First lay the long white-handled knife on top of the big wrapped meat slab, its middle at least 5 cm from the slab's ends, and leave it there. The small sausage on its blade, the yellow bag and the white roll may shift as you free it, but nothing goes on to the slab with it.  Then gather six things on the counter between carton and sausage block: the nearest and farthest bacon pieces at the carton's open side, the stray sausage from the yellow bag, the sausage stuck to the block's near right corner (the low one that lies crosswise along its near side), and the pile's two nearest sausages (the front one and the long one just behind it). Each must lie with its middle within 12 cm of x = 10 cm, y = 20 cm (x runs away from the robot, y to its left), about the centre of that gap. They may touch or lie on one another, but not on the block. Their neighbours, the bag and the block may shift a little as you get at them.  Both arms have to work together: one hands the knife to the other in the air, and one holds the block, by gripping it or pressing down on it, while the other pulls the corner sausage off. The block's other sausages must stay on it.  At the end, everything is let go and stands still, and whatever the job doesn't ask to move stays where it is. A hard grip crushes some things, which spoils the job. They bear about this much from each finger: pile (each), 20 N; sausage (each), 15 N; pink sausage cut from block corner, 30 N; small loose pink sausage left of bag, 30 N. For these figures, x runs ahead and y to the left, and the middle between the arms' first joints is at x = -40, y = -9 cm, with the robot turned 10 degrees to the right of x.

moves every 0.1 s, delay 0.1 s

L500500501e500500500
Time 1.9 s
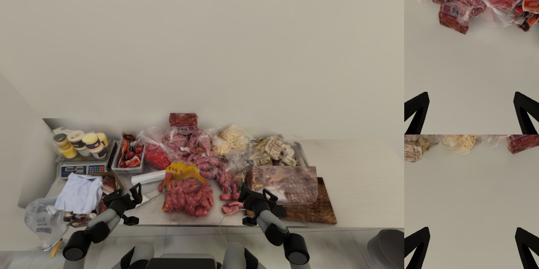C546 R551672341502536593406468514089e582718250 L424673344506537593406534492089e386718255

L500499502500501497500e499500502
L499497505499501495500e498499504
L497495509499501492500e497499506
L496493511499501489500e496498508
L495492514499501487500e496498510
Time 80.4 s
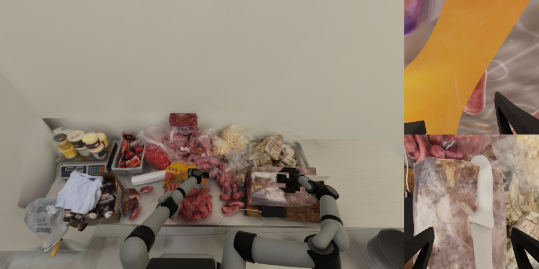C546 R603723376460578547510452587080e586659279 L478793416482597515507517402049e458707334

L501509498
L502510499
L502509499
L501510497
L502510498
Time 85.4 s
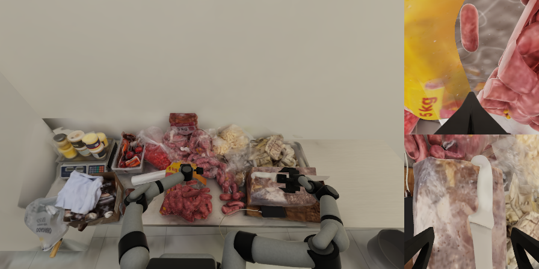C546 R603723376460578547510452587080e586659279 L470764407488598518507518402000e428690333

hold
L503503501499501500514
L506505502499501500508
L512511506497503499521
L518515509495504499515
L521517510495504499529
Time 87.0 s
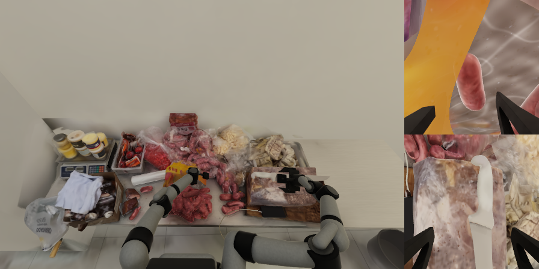C546 R603723376460578547510452587080e586659279 L480790413490599509495508400051e451702335

hold
hold
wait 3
L499502503501497500506
L500505504503494501506
L501506501503495501500
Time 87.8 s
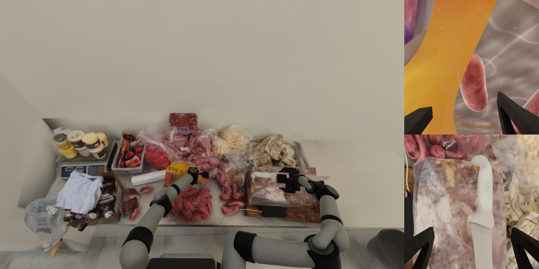C546 R603723376460578547510452587080e586659279 L479790415490599510498510401055e452702335

L504507500502496500505
L500507502502496501500
L501506501501496501500
L503507499
L501507500501499500500
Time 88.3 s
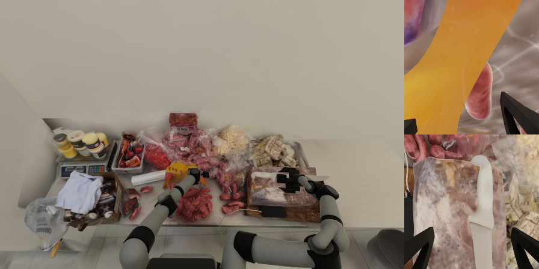C546 R603723376460578547510452587080e586659279 L480792416489598513506514401060e457704335

L500507499
L499508499
L500508500
L502508498
L502509497
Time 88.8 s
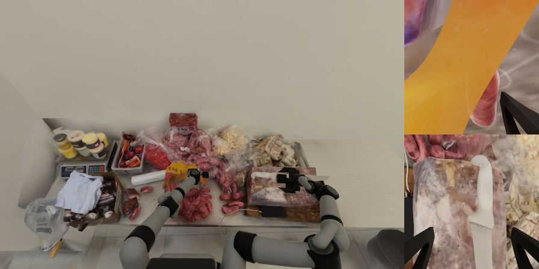C546 R603723376460578547510452587080e586659279 L479795417488598515507516402060e458707334

L502508499
L502506499
L505504497499500500495
L505500499499500500495
L505499499499501499495
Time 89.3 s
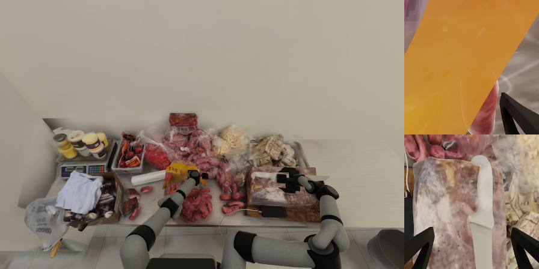C546 R603723376460578547510452587080e586659279 L478798416487598514507515401057e459710334

L503500499500501499495
L501500499500501500495
L498498502500500501495
L498499501500500500495
L502501498500500499495
